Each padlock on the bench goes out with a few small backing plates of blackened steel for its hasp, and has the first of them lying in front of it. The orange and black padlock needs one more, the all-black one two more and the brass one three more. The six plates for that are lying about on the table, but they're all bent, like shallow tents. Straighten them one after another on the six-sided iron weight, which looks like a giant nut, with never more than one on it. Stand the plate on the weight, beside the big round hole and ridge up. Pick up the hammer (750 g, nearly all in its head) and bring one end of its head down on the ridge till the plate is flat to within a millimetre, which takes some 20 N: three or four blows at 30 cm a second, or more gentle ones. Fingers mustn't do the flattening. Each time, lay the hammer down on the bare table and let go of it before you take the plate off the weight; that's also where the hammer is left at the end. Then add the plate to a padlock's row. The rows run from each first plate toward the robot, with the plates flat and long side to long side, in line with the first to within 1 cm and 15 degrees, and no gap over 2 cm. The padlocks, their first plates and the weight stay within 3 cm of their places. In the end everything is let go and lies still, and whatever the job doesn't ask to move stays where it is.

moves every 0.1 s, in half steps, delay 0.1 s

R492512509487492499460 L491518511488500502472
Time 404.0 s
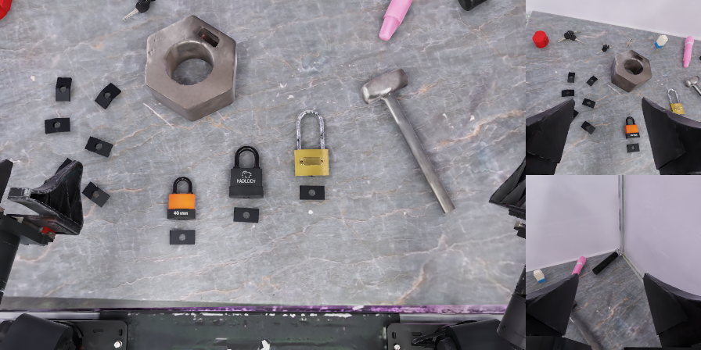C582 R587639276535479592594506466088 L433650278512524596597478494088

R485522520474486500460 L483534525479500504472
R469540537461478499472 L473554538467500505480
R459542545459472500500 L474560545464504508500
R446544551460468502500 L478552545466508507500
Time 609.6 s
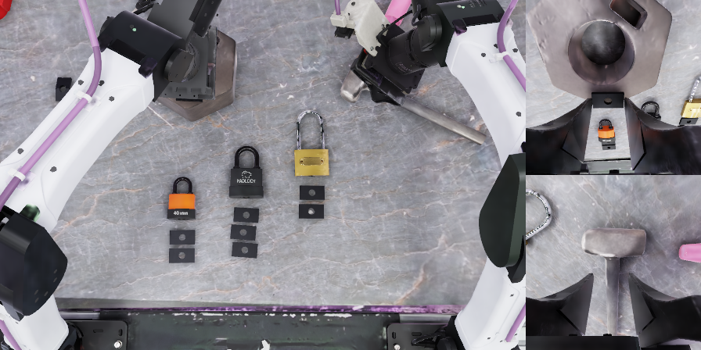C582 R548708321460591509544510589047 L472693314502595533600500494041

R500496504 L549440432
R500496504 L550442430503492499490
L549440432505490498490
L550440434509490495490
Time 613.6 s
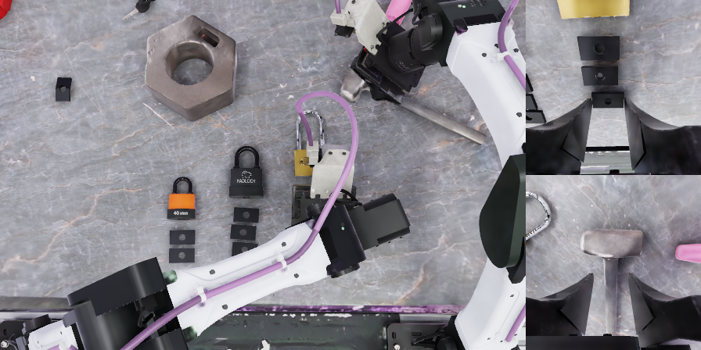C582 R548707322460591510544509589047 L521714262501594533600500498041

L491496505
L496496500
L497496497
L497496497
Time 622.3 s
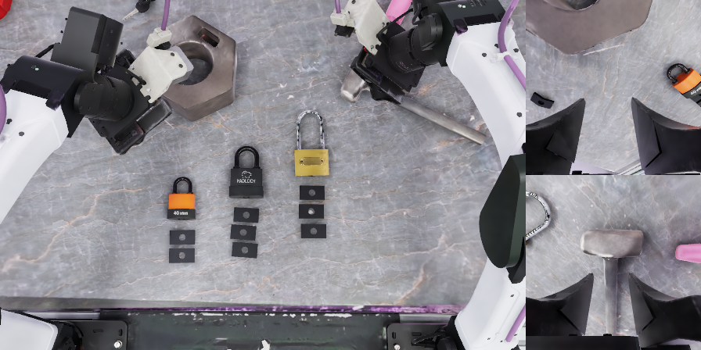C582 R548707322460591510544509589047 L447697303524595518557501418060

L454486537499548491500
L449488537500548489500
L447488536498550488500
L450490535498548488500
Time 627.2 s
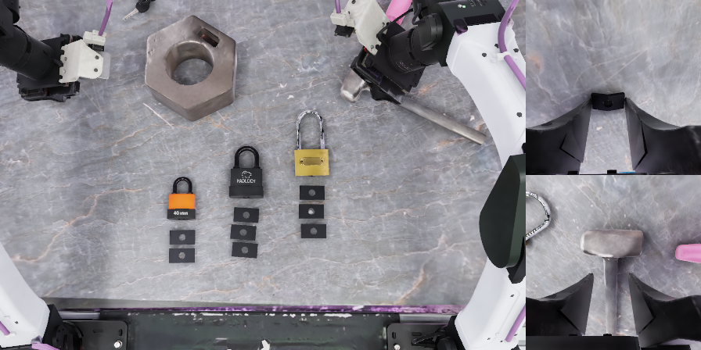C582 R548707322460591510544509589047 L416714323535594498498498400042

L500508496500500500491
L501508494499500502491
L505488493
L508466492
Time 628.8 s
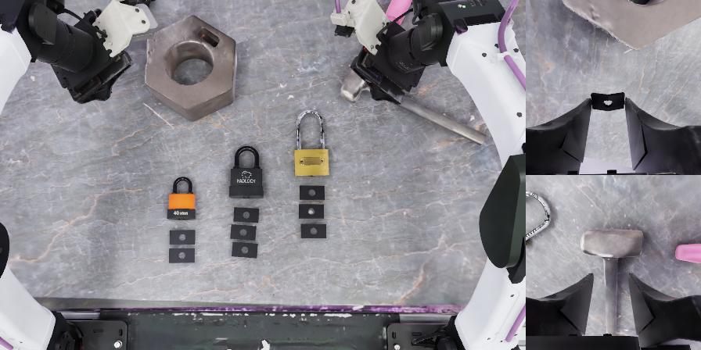C582 R548707322460591510544509589047 L438695318530595512552495415043

L561432509507430503490
L563428516512430503490
L566424520516430503490
L567424520517430501490
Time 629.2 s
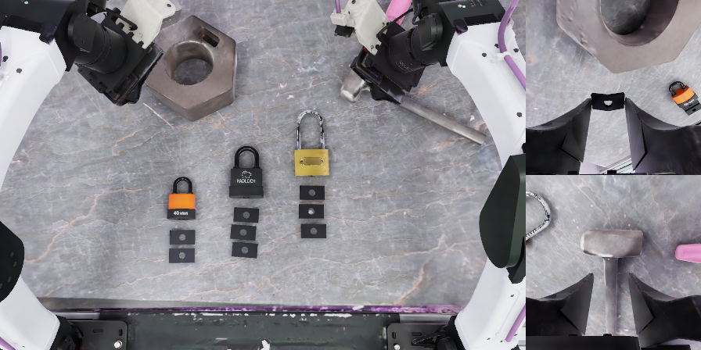C582 R548707322460591510544509589047 L447693316524596515571493430043

R501506498500500500494 L570432519517430501490
R502512496500502500494 L572440520517428501490
R502524494 L566464518514430502490
R502532494 L556488516513432501490
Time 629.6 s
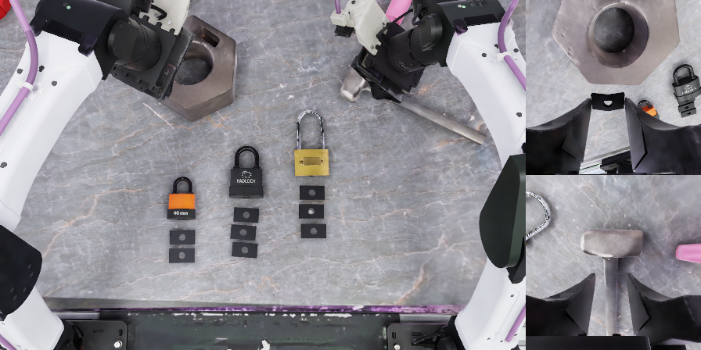C582 R548708322460591510544510589042 L461687315516596525589497455043

R501528498 L535502515510444502490
R498522504 L520514519510450502490
R497520507 L511518524510458502490
R498522506 L507520525510462502490
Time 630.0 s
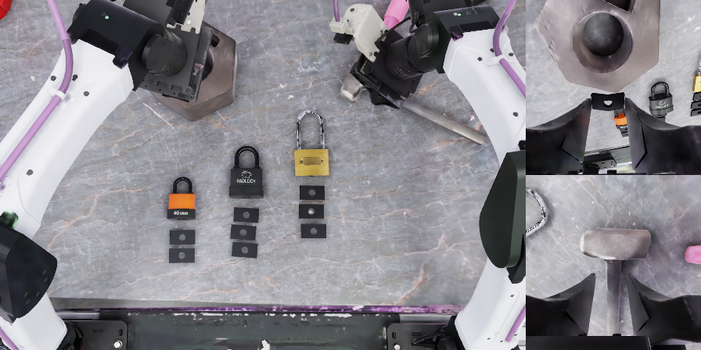C582 R548711321460591510544510589042 L468688314509596528597498476043

R498522504 L508522523510468502490
R499524502 L508520521510472502490
R498524499 L507512520510478502490
R498524499 L505508524510484502490
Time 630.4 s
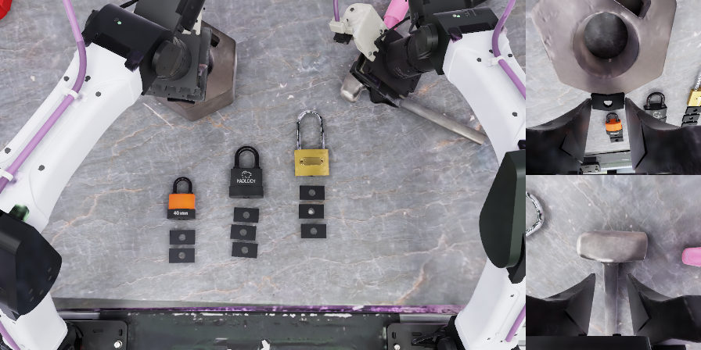C582 R548711322460591511544508589042 L469692313505596528599498489043

R499526497 L503510523510488502490
R499528497 L502512520510492502490
R500528496 L500512520510494502490
R498528495 L502506520510494502490
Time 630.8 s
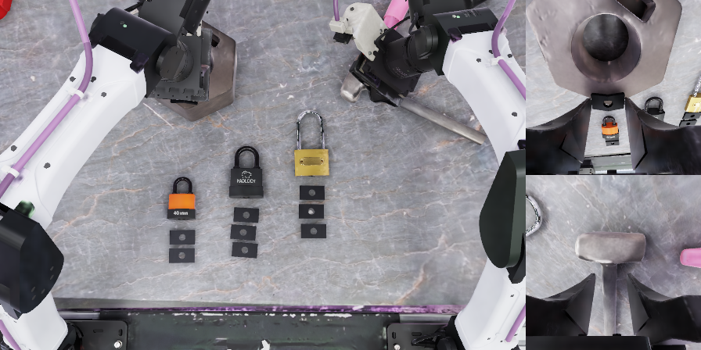C582 R548712322460591512544508590042 L469695313504596528600498492043

R498526495 L503498523512494503490
R498526495 L503492523512494503490
R498526495 L501494522510496502490
R500524496 L500494520509496504490
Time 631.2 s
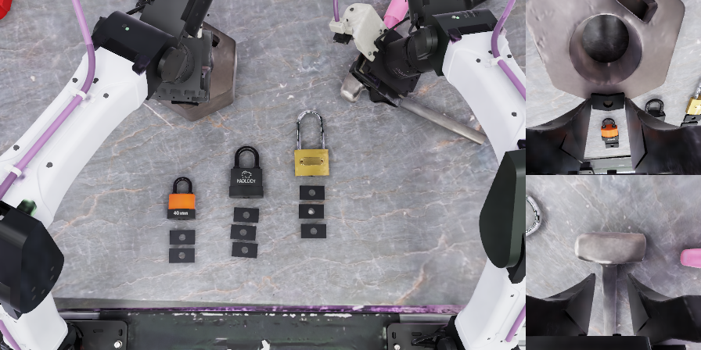C582 R548712322460591512544507590042 L469695314504596529600498493042

R500524496 L500494520509496504490
R500520496 L501494518507496503490
R500516496 L502492516506496501490
R500508496 L503492514506496501490
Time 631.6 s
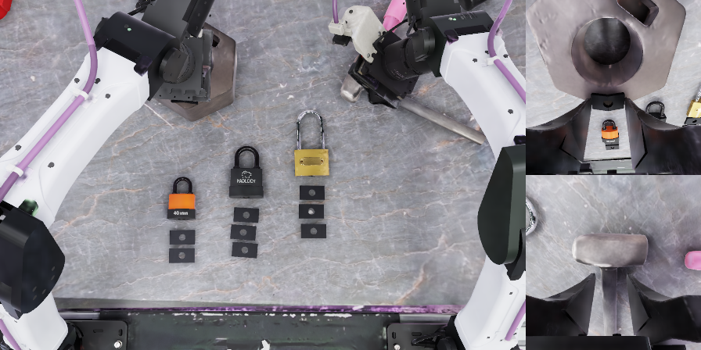C582 R548714322460591511545509589042 L469696314502595530600500493042

L503494514505498498490
L502494512
L503494508
L502494505
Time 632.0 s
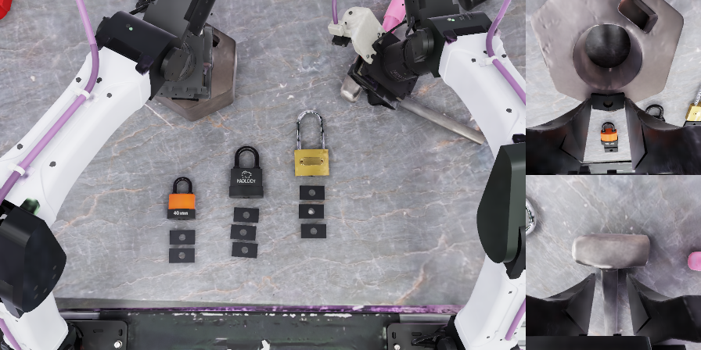C582 R548715321460591511545509589042 L469695316502595532600500495042

L500494500
L499498497
L498500495
L501500494
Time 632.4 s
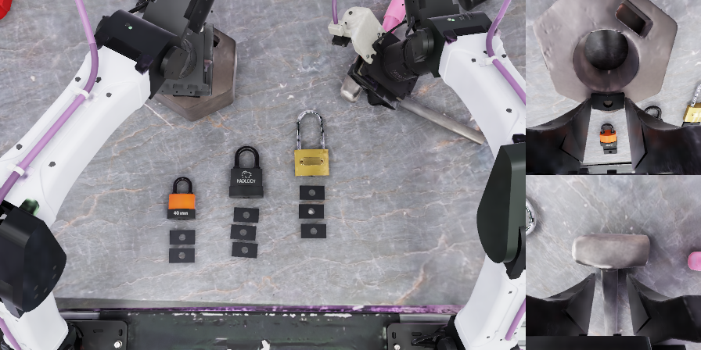C582 R548715321460591511545509589042 L470695317502594534600500495042

L501500494
L501500494
L498500495
L498500495
L501500494
L501500494
R500500500500500500460 L500500496499500502518
R500500500500500500460 L498500495499500502518
R499500497500500500472 L497500497499500502516
R501500498500498500479 L497500497
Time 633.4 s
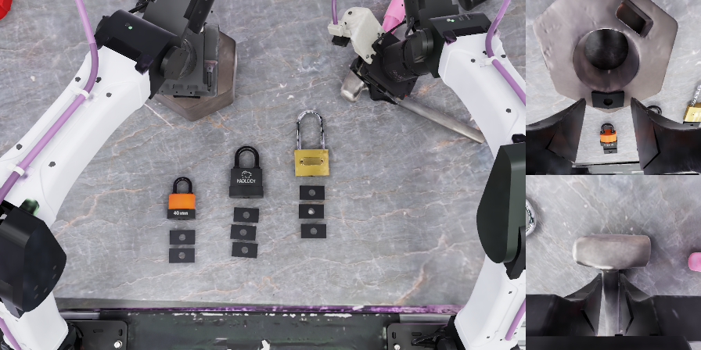C582 R548715322460591511545509589021 L469695317502594533600500495058

R501500498500498500479
R501500498500500500479
hold
R501470498 L498476499
R500440500 L498454499
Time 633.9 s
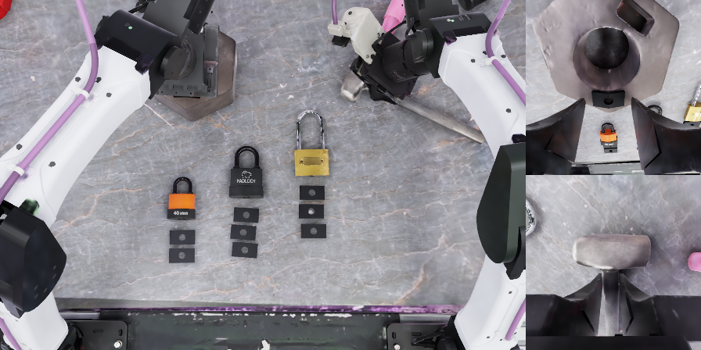C582 R548715322460591511545509589022 L469695316502594533600500495059

R498412499512496497490 L497428501
R498384504525494493490 L499408506
R494356508539490491490 L473426506
R493360517538492497490 L470456498
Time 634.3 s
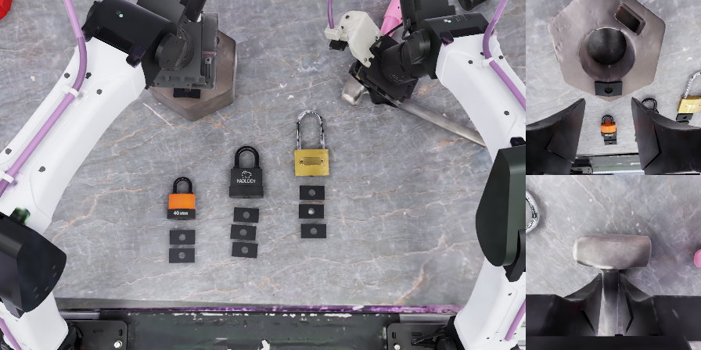C582 R548714318465593508544509589021 L470686317502594534600499495059

R488338534552490501490 L446476494
R486358548550492506490 L455480498
R487352546556490502490 L442478503
R482342547561488500490 L433480504
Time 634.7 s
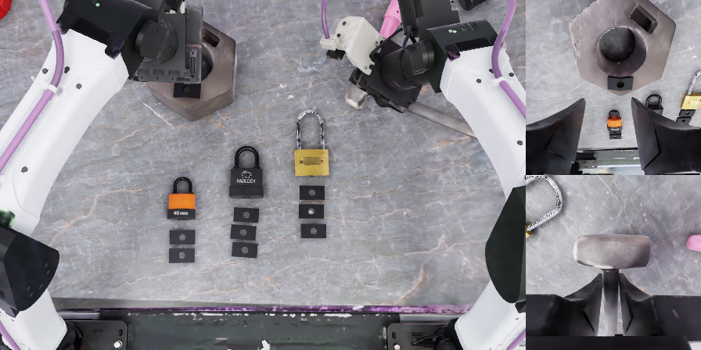C582 R548706316469594513541501591021 L465683317501595532600501496059

R482356547556490502490 L445486500
R482366551550492506490 L464486502
R482356557556492507490 L463486506503506497500
R483342556562490503490 L447488506503506497500
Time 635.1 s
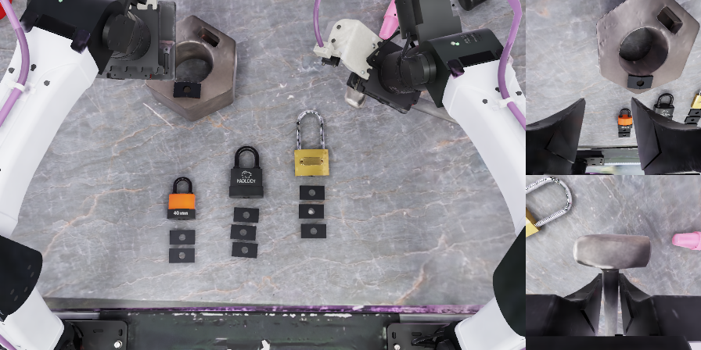C582 R547698315471594521536491593021 L456682317500595532600501497059

R483346556559492504490 L451488507503504497500
R481354555556494507490 L466486509507502499500
R469346556560492506490 L464484513507504499500
R476366555556494507490 L476488509507506499500
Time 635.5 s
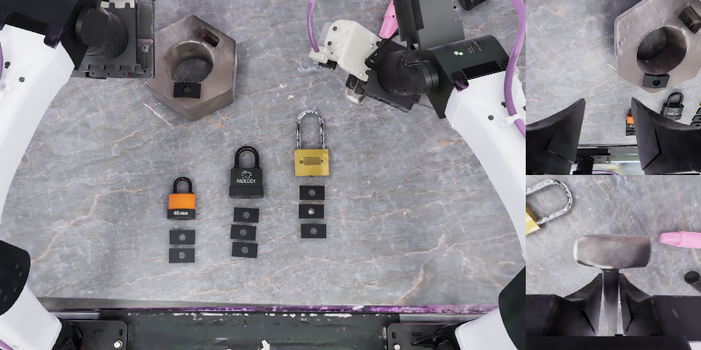C582 R546692315473593527533483593021 L449682318500595530600501497059

R466348555564492503490 L456486512507506499500
R470354555560492508490 L463488510507504499500
R477360558557496509490 L474488510508504497500
R485370561551498513490 L489488510508504497500
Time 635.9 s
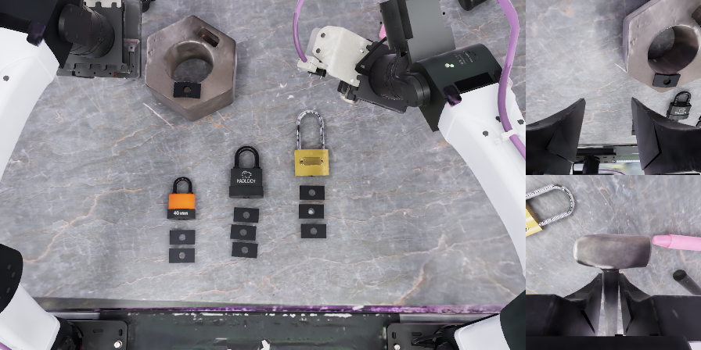C582 R543688315475591532528475593021 L444682318500595530600501496059

R465366557560496508490 L474488510508504497500
R466370555557496509490 L474488510505504498500
R467370556556496511490 L476488511507502499500
R473368558552496516490 L487488510507502499500
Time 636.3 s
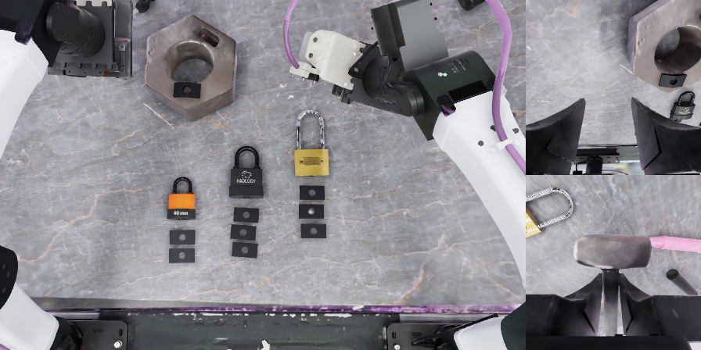C582 R541687314477591535525471592021 L441682318501595530600501496059

R484370563552500516490 L499488508507504499500
R463358560562498512490 L474486510507504499500
R463358560562498513490 L474486510508504497500
R467366557557498514490 L476488509505502498500
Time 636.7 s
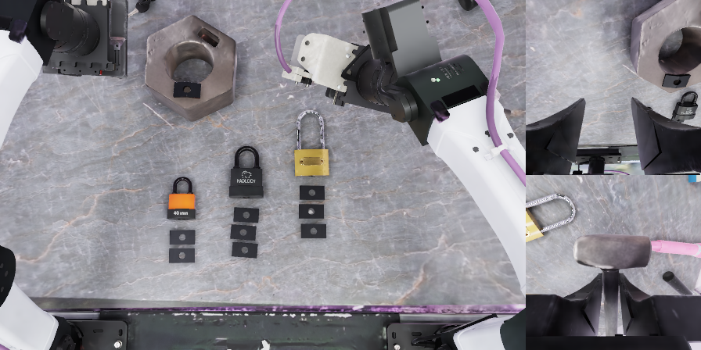C582 R539685315477589539524466591021 L439681319501595531600501495059

R444376550560494513490 L470492509
R426388545564492508490 L464494508
R406390540573490503490 L466494509
R418386543566492509490 L475494509
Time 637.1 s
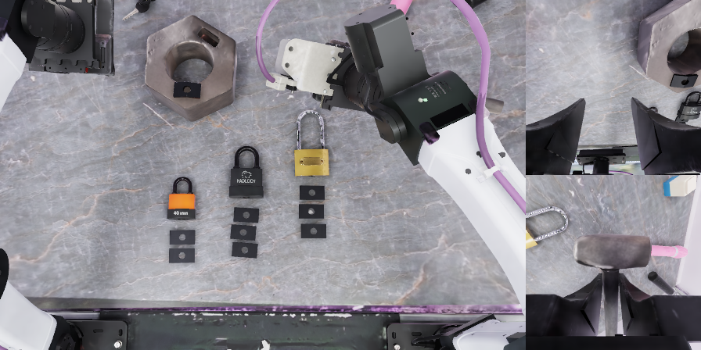C582 R533682315478585548519455588021 L435681319501595531600500495059

R417374551571494511490 L491494505
R447366562565502517490 L500494504505504498500
R473368567560508517490 L502494505505504498500
R459370561565504517490 L502494505
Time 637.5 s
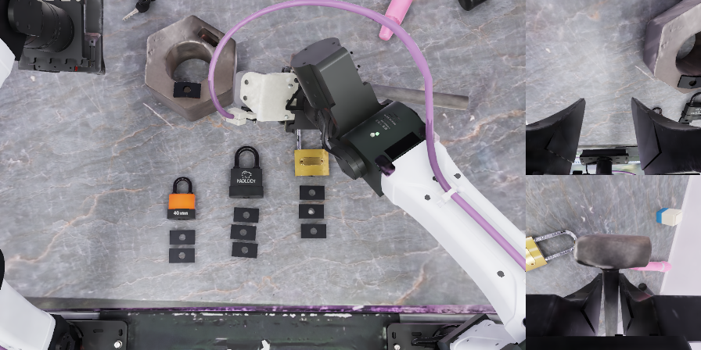C582 R522682313476581554509446584021 L432681320501595531600500495059

R430374552571500513490 L500494504
R433376550568500514490 L500496504
R442374549559500519490
R437374556563500521490
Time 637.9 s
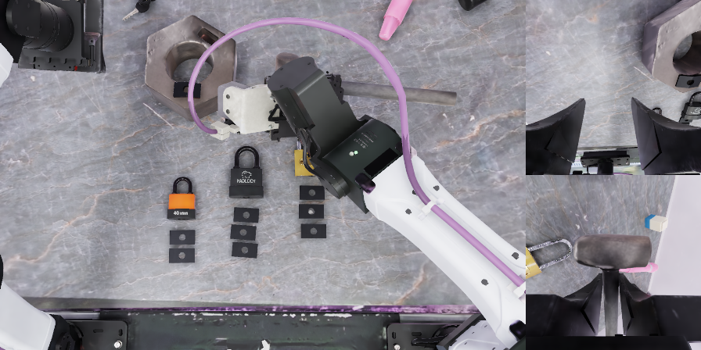C582 R516682313476575561503437578021 L433680320502594533600500494059

R431378560571502517490
R410384553577500513490
R417390547567500516490
R408394547568498518490
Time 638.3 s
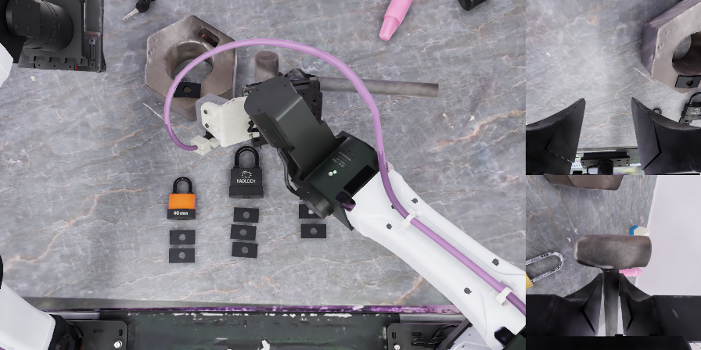C582 R508680313475567570496427568021 L433680320503594533600500494059

R413394550570502519490
R412390553577506518490
R431386553569508521490
R431380544566506524490
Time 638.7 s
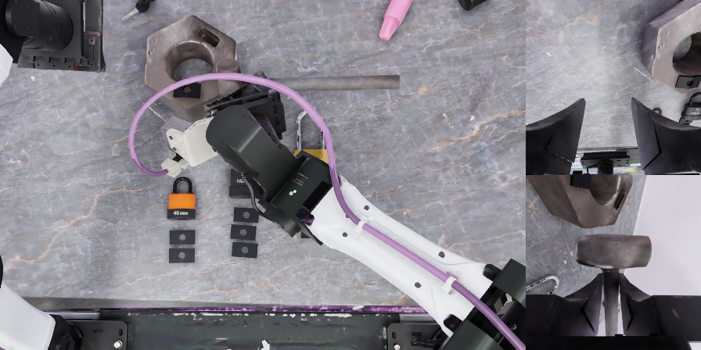C582 R496683314471558576486419556021 L433680320502594533600500494059

R439372541564506528490
R455368544559512530490
R459370545556512531490
R464374539551512533490
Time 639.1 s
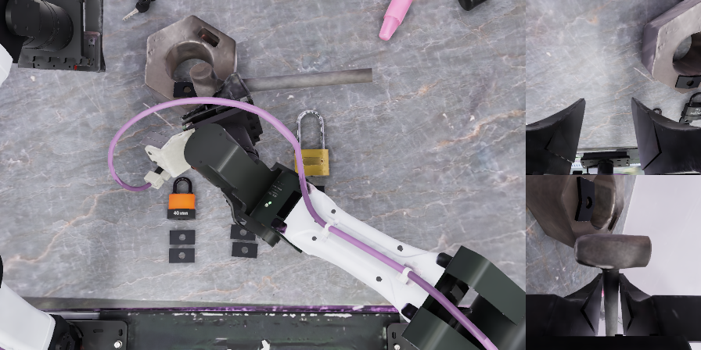C582 R488684314468550581480413545021 L433680320502594533600500494059

R460372537551510533490
R459372535551510533490
R460370533550510535490
R464366533550510537490
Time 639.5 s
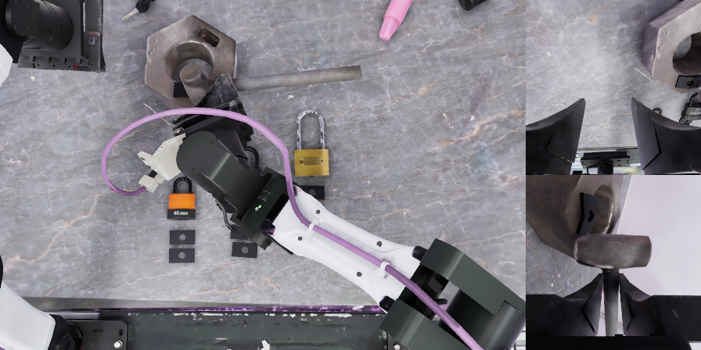C582 R484685314468545583476411539021 L433680320502594533600500494059

R466364533549510538490
R475360533546512539490
R473362532544512540490
R472366529544512539490
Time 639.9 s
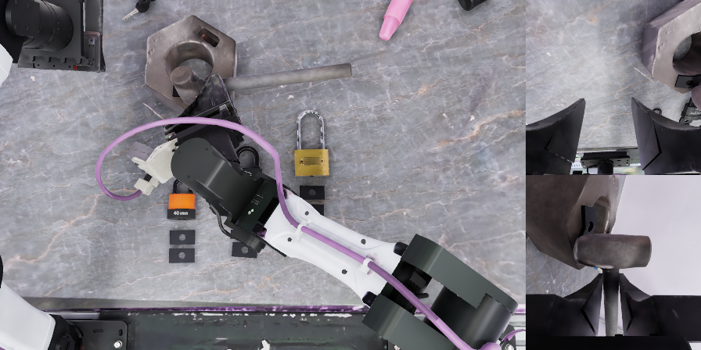C582 R481685315466540585474409533021 L433680320502594533600500494059

R472368529542512540490
R475368528539510541490
R479370528535510541490
R479372528533510540490
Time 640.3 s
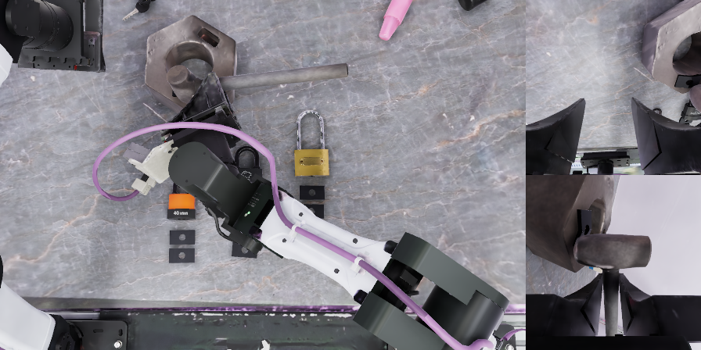C582 R480684315467537587474408529021 L433680320502594533600500494059

R482372527533510540490
R482372527533510540490
R482374527532510542490
R481380524530508541490
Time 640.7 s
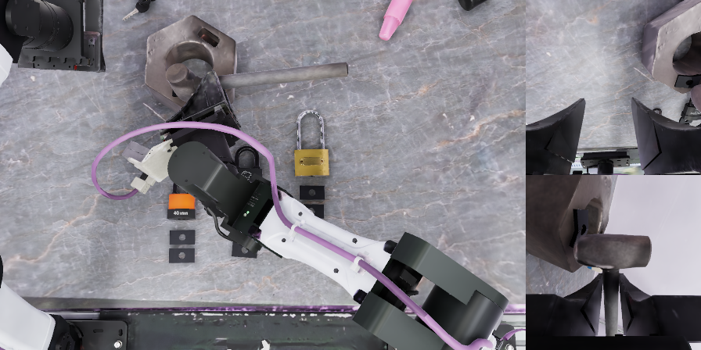C582 R480683316467535588474407527021 L433680320502594533600500494059

R485398520525506537490
R489424510520502528490
R494450504515500522490
R495464502509498515490
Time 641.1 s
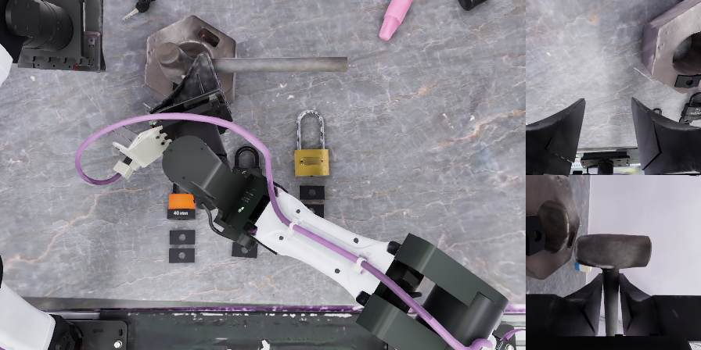C582 R478673318468523592486403519021 L433680320502594533600500494059

R496472500508498512490
R496480498505496509490
R496484498504496506490
R497492497
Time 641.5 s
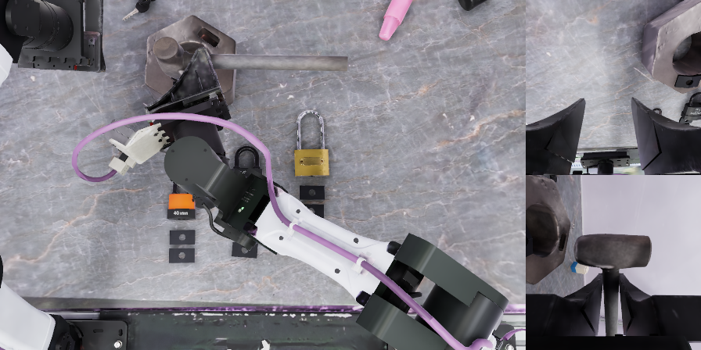C582 R478670319467518593490402516021 L433680320502594533600500494059

R499496497
hold
hold
hold
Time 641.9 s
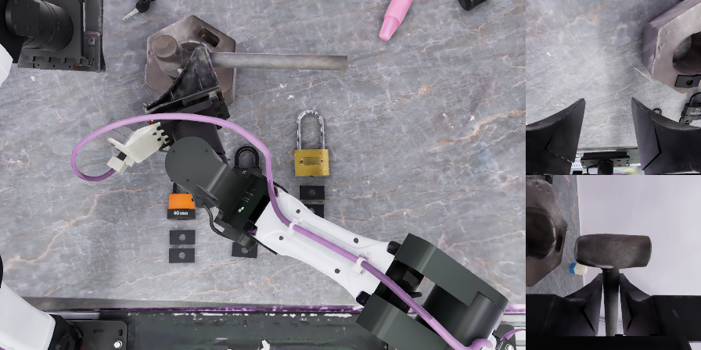C582 R477669319467517593492401515021 L433680320502594533600500494059

hold
hold
R503502497
hold
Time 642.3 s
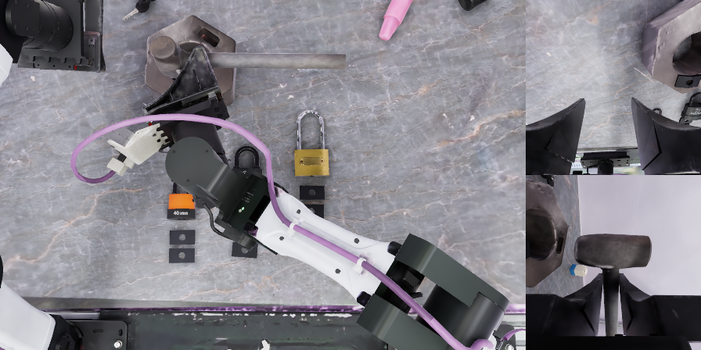C582 R477669319465517592491402515021 L433680320502594533600500494059

hold
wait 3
R499526497497502497490
R499550493495502496490
R499572491494502493490
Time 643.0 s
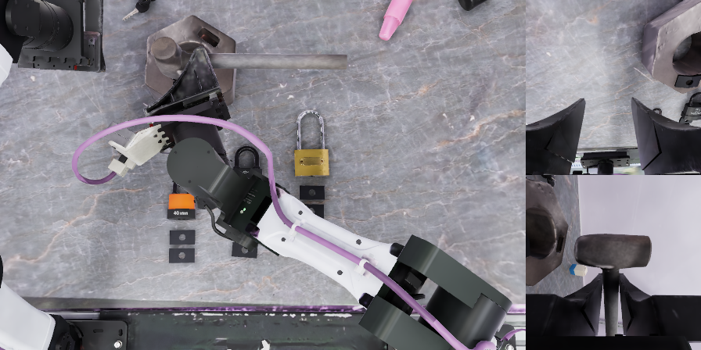C582 R477669318465517592491402515021 L433680320502594533600500494059

R498592490494502493490
R494608493504502506490
R492624499513502521490
R495642502519502532490
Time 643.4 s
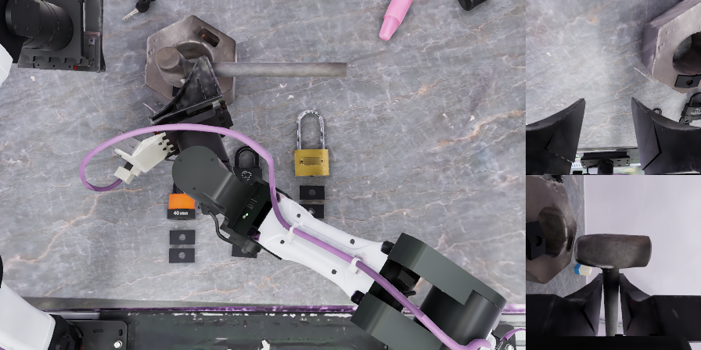C582 R477674317464516592492401514021 L433680320502594533600500494059

R499644502523504538490
R503550499511504520490
R503472497494502493490
R500464496476500466490
